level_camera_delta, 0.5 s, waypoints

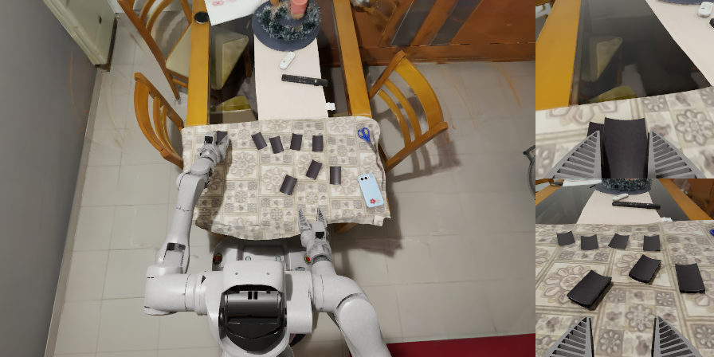R 157 1230 267, -6 57 82, 100 1 7, 64. L -223 1292 624, 9 65 76, 99 -2 -10, 46. Camera 1333, -1 95 31, 100 1 0

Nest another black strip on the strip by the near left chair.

R500500500500500500501 L479509504500501501513
